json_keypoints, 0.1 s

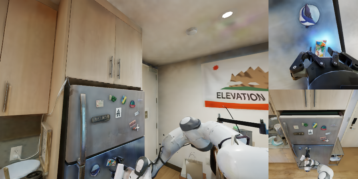R 787 51 214, 99 11 2, 3 -35 94, 72. Camera 19 541 709, 73 -68 10, -68 -73 1
{"arm": {"points": [668.1, 37.3, 212.2, 786.2, 67.0, 170.9, 788.5, 35.1, 257.2]}}

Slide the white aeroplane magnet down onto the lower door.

{"arm": {"points": [633.5, -4.9, 246.0, 752.0, 20.5, 203.0, 753.8, -6.1, 291.4]}}
